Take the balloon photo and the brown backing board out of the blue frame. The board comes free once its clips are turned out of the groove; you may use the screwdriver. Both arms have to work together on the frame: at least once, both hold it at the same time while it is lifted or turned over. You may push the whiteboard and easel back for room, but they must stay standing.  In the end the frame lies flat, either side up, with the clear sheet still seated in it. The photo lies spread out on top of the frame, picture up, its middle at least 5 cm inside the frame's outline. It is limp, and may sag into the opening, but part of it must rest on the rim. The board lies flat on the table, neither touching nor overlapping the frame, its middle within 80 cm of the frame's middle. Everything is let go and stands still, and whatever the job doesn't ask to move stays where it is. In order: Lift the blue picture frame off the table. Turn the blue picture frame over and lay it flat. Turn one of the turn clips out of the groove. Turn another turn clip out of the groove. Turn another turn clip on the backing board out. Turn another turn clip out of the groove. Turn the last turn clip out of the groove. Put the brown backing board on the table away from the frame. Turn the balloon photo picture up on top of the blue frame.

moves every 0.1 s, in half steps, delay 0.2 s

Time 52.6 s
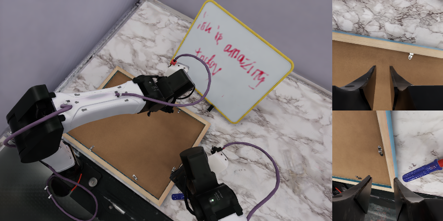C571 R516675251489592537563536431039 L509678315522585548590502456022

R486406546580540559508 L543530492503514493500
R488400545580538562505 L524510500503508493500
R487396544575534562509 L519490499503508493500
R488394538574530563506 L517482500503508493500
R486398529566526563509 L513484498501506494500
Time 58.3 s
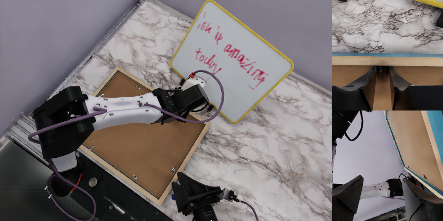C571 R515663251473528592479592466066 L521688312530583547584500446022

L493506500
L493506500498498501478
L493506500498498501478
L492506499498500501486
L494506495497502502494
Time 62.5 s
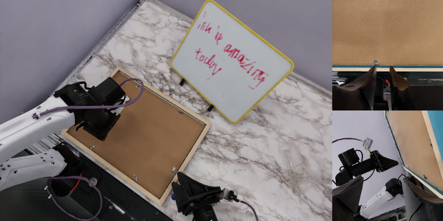C571 R515663251473528592479592466066 L451678285503600504585500448021

L485526489496512501500
L505498507501510494500
L506492505501508494500
L502492499498506497500
L500492497496506498500
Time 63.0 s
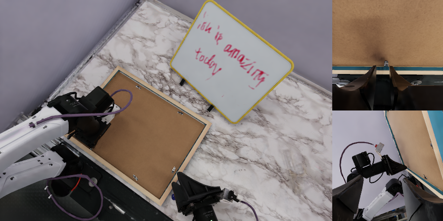C571 R515663251473528592479592466066 L443686281499600501584501446021

L499492496
L502492496
L503492498
L503492498
L503492498
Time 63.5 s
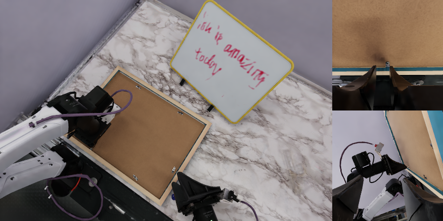C571 R515663251473528592479592466066 L442686281500600501582501443021

L502494499
hold
hold
hold
hold
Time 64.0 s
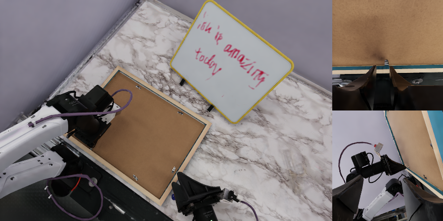C571 R515663251473528592479592466066 L443685281500600500582500443021

hold
L501502494
L502506486
L502514486
L500522486
L495524486
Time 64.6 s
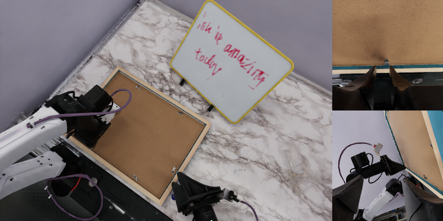C571 R515663251473528592479592466066 L443685281501600501582500443021

L492528481498496504500
L492528481
L492526481
L492528486
L495530489
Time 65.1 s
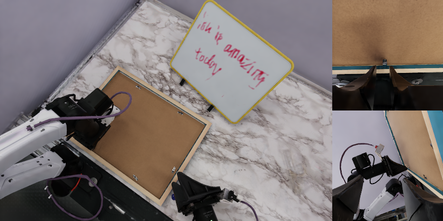C571 R515663251473528592479592466066 L442686279501600500582500443021

L496530491
L497526492
L498520494
L498518494
L497518492
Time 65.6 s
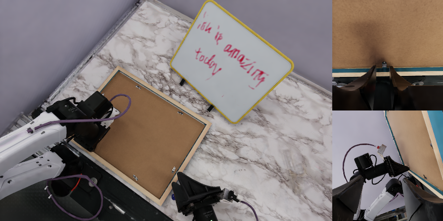C571 R515663251473528592479592466066 L442688278501600501583500444021

L497518492
L497514495
L495510496
L495508496
L495508496
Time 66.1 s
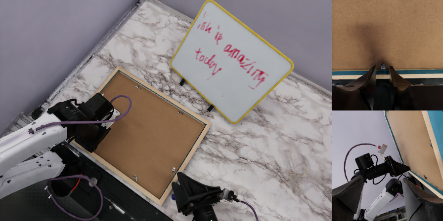C571 R515663251473528592479592466066 L442689278501600501583500444021

L497508495
L497508495
R497500495 L497508495497500502478
R495498489 L495508496497500502478
R496498483 L494504499500542503487
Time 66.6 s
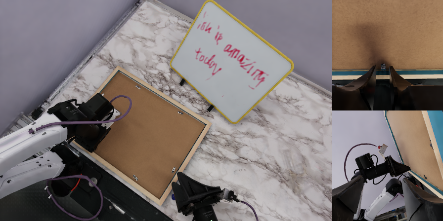C571 R515663251473528592479592466066 L442689278501600501583499444018

R493496480 L498502501500584503494
R498502487 L498502501500620503494
R501510492 L497502500498640504494
R505514497494504499500 L494502499497648502494
R505512497494504499500 L493502500497650502494
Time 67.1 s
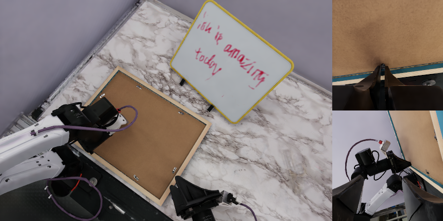C571 R514661248471525592479593468066 L443689278501600502559501419007

R503510498 L493502500497652502494
R504508499 L491502501497612502494
R502506499 L491502501497572502494
R502504499 L491502501497536502494
L493502500498520504494
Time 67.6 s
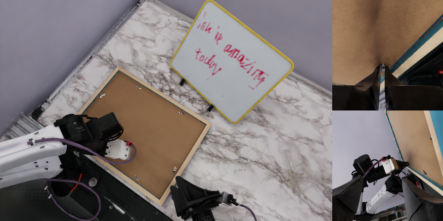C571 R514663248472527592480592467066 L443689278501600501483501401007

L492502499498514504494
L492502499498510504494
L492502499498508504494
L492502499498508504494
L492502499498508504494
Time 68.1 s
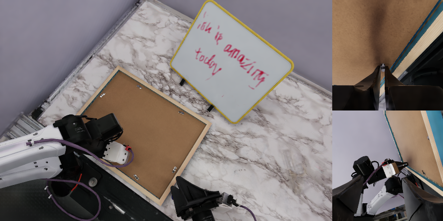C571 R514663248473528592479592466066 L443689278501600500475501403007

L493486500493506507494
L496472501488506511494
L497448500480506514494
L499424498474502516494
L498408497471502518494
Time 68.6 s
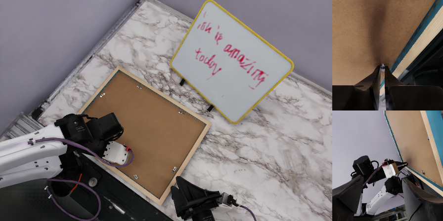C571 R514663248473528592479592466066 L443689278499600498472498404007

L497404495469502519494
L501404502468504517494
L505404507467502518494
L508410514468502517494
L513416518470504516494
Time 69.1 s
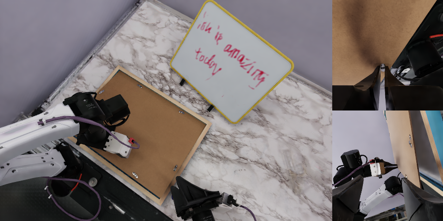C571 R514663248473528592479592466066 L444675280487598483474480405007

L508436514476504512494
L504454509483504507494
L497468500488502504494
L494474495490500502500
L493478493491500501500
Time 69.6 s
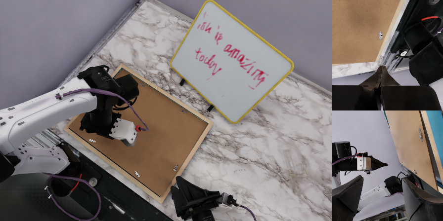C571 R514663248473528592479592466066 L448665285479594473475468409000

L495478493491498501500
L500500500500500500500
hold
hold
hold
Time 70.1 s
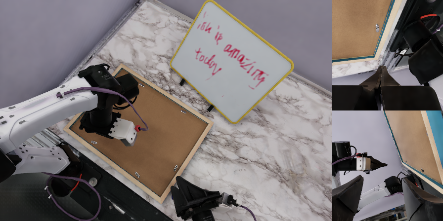C571 R514663248473528592479592466066 L448665285478593472475467409000

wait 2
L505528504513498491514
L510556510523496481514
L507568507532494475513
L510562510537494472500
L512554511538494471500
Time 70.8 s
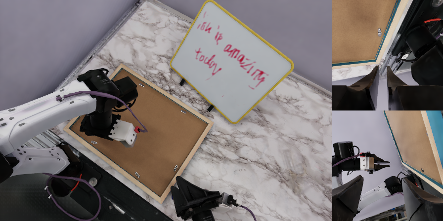C571 R514663248473528592479592466066 L447670284481595475475470408013

L512552511538494474500
L510550508534492476500
L509544506533494477500
L511530509525494480500
L510524508515496487500
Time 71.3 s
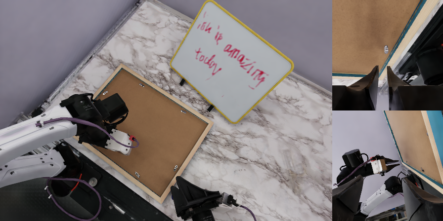C571 R514663248473528592479592466066 L446680283495600492473491404013

L509520506508496494500
L505518504
L503518500
L500516500
L501516502
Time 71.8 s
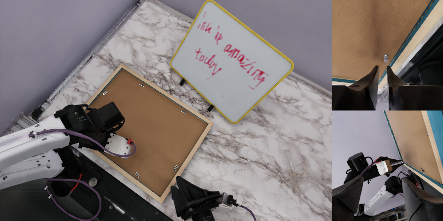C571 R514663248473528592479592466066 L445685282500600498474498403013

L500514500502498499500
L500510500
L500510500
L499508498
L502506499
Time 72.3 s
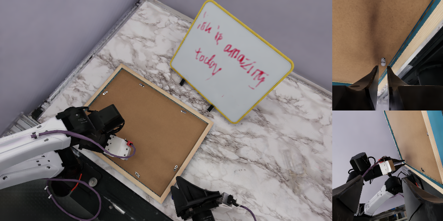C571 R514663248473528592479592466066 L444687281499600498474497403013

L506502501
L503502500
L503502500
L503502500
hold
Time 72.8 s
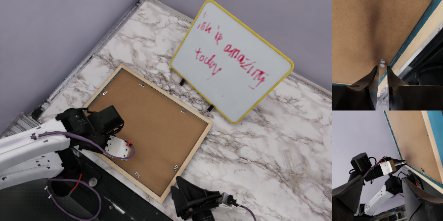C571 R514663248473528592479592466066 L444688281500600498474498403013

hold
hold
hold
hold
L501504502
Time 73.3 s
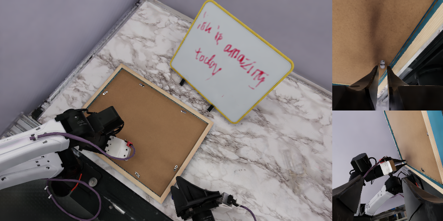C571 R514663248473528592479592466066 L444688281501600499475499403013

L500508503
L500510503
L500512503
L501510502
L500510500
L497508500
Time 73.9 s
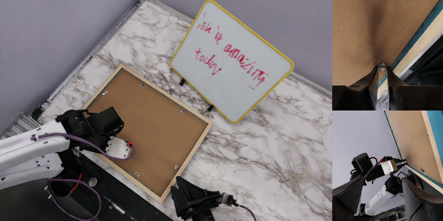C571 R514663248473528592479592466066 L444689281502600499475500403013

L496508498
L496506498
L496506498
L496506498
L496506498
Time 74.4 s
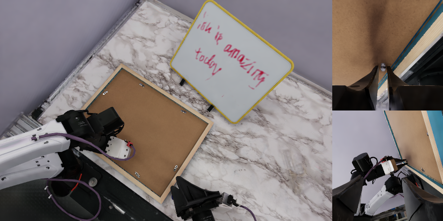C571 R514663248473528592479592466066 L444689281502600499475500403013

L496506498
L496506498
L496506498
L496506498
R502498503 L496506498498502504486
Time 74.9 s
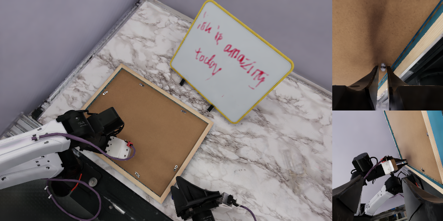C571 R514663248473528592479592466066 L444689281501600499475500403013

R503498508500502500500 L496506498498502504486
R504498509 L499504498498500504489
R504496512501504502500 L499502498500500503489
R504492512 L498498497498500504489
R502488510 L495492496496500505490
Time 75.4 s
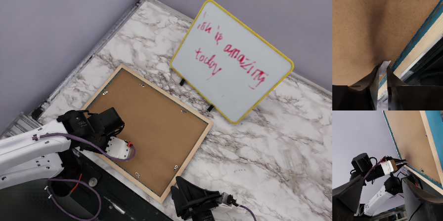C571 R514664248473528592480592466066 L444689281501600500474500403012

R503486508 L494486495492500506490
R503488508 L494482495492500506490
R503488508 L497472495489500508490
R503488508 L497466495489500508490
R503490508 L497466495489500508490
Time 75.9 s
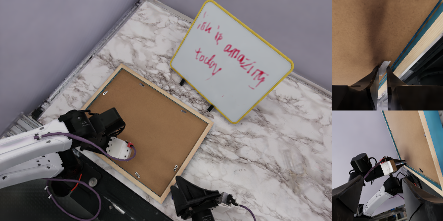C571 R514664248473528592480592466066 L444689281500600499474499404012

R503492508 L499466498489500505490
R502492506 L499466498489498505490
R499492506 L500466497489498505490
R499492506 L500464497489498505490
R501492504 L502466499489498505490
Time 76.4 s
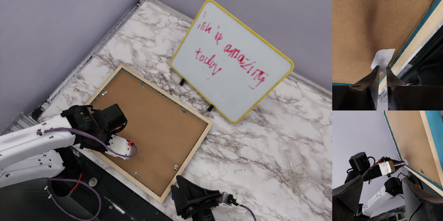C571 R515664249473528592479592466066 L445686281496600495473495404011

R500496503 L500468497491498504490
L499474498492498503490
L498476501
L498476501
L498476501
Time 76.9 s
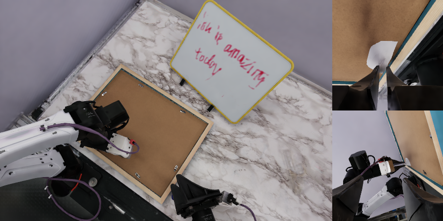C571 R515663249474527593478592467066 L445684281494600492474491404011

L498476501
L498480501
L498488501
L499496498
hold
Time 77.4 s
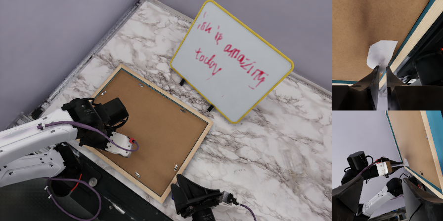C571 R515662250474527593478592467066 L445682281494599491474490404011

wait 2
L501508502502498499490
L505516504505498497490
L504522502508498494490
L504528502509498491490
L502526503510498493490
L502524503510498493490
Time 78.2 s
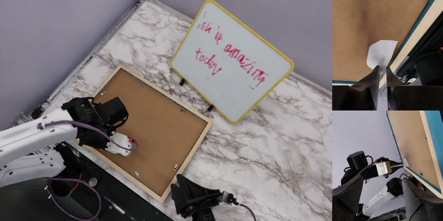C571 R515662250474527593478592467066 L445682281494599491474489404011

L504526502510500493490
L501528502510500493490
L501528502510498493490
L501524502511498495490
L501524502509500496490
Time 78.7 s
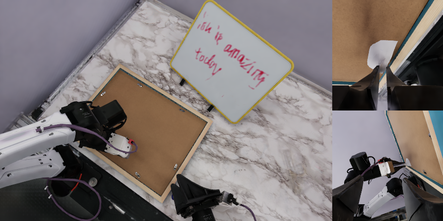C571 R515663249474527593478592467066 L445685281497600493474492404011

L501522502509500496514
L502518503507500495505
L502516503507500495500
L505516504507500495500
L504516502505502497500
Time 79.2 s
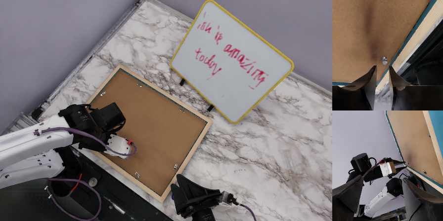C571 R515663249474527593478592467066 L444686281497600495475494403018

L504514502505502497500
L505508504
L505504504
L504502502
hold
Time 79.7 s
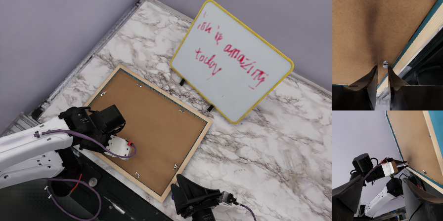C571 R515663249474527593478592467066 L444688281499600497475497403016

hold
hold
hold
hold
L496488498
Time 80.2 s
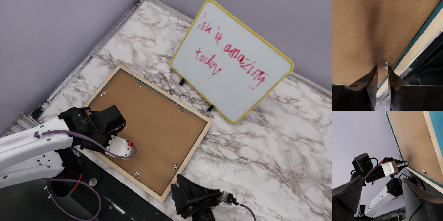C571 R515663249474527593478592467066 L445688281499600497474497403016

L494476499500498503500
L495474496503498500500
L498474497503498498500
L504482499505500494494
L507490503504500495494
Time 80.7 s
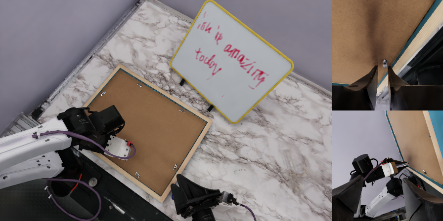C571 R515663249474527593478592467066 L444687280499600498475497403016

L504500502
L502506499
L500508500
L498510497
L499510498500500503500
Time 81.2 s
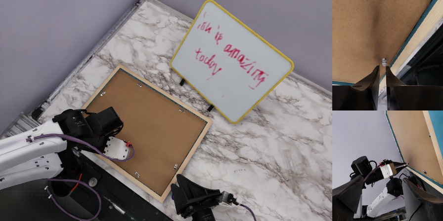C571 R515663249474527593478592467066 L444686280501600499474499403010

L499506498
L500504500
hold
hold
L500506500
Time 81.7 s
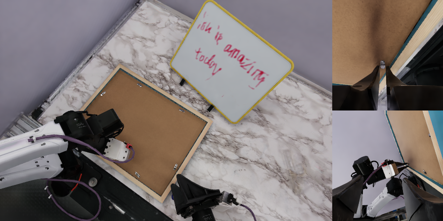C571 R515663249474527593478592467066 L444688280500600499474499403010

L500510500
L500512500
L500512500
L501510502
L500510500
L497510500
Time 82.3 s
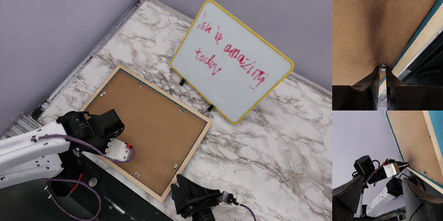C571 R515663249474527593478592467066 L444689280500600499474499403010

L497510500
L497510500
L497510500
L497508500
L497510500
L497510500
L499510498
L497508500500500500490
L497508500500500500490
L499510498498500501494
L498508497498500501494
L498508497498500501494
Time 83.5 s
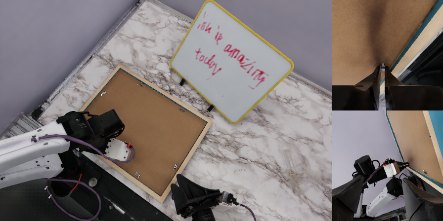C571 R515663249474527593478592467066 L444689280500600500474500403007

L498506497
L498506497
L498506497
L498506497
L498506497
L498506497
L498506497
L498506497
L502504503
L507500510
L508498511
L510498510
L507494510497502500494
L506490508496502501494
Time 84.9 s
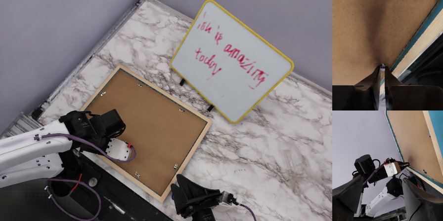C571 R515663249474527593478592467066 L444689280498600499475498403007

L505484507
L503480505494502502494
L506476505493502500494
L508470504493502500494
L508468501493502500494
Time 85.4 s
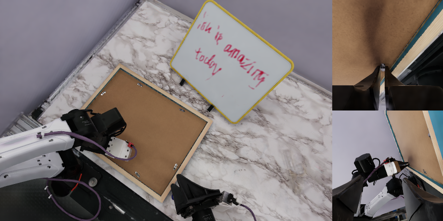C571 R515663249474527593478592467066 L444689280497600497475497403007

L507468500493502500494
L508474501494502499494
L508478501
L508482501
L508482501
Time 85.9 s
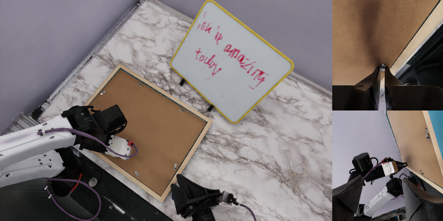C571 R515663249474527593478592467066 L444687280495600495475494403007

L510482503
L508484504
L508490504
L504496502
L504500502
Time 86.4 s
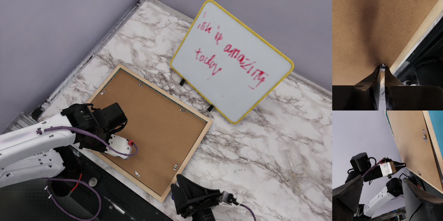C571 R515663249474527593478592467066 L444685281495600494475493404007

hold
hold
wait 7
L497488495497500502494
L490478490492502506494
L491466491487502509494
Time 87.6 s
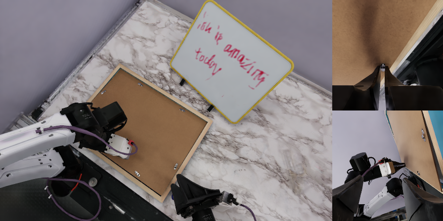C571 R515663249474527593478592467066 L444685281496600493474492404007

L490460492484502511494
L491456494481502515494
L491454494481502515494
L488452494480502517494
L488450494480502517494
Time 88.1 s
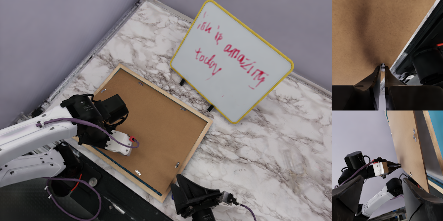C571 R515663249474527593478592467066 L446678281493599488475486404007

L487450495479502519494
L488448494479504519494
L487450495479504519494
L484450494479504519494
L484456494481502518494
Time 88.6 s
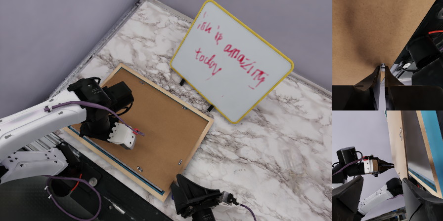C571 R515663249474527593478592467066 L448671284488597479476477406007

R502504499 L484460494481502518494
R500510497 L484466491483502517494
R499512496 L485470489483502517494
R499514496495498496500 L481476484484502516494
R499514496495498496500 L480478482486500515494
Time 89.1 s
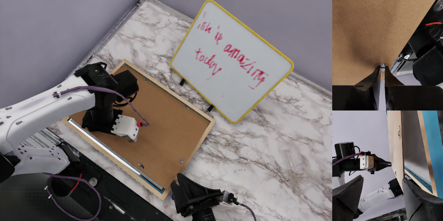C571 R515661250475525594477592470066 L450665287484595475477471407007

R499514496495498496500 L478482479486500515494
R499514496495498496500 L477482477486500512494
R499512496 L476484476486498512494
R499510496 L476484476486498512494
R499510496 L476484476488498514494
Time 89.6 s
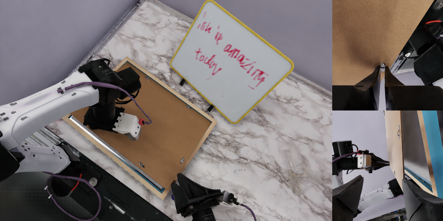C571 R515661250475525593477592469066 L451665288483595474476470408007

R499504498 L474484477488500514494
R501486504505502504500 L475484481490500514494
R501480504508502504500 L474486484493502515494
R501480504508502504500 L476490487495502513494
R501482504508502504500 L478492489496502512494
